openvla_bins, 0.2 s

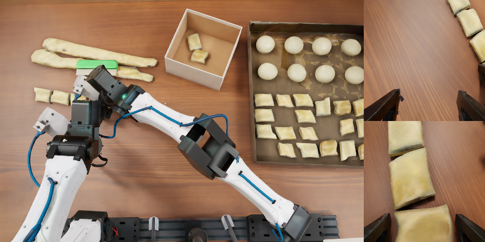R -276 -64 967, -64 0 77, 33 -90 27, 60. L -302 41 819, -55 -7 83, 51 -82 27, 52. Camera 919, -1 -29 -96

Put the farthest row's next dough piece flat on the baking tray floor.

128 128 128 128 128 128 151 128 128 128 128 128 128 142
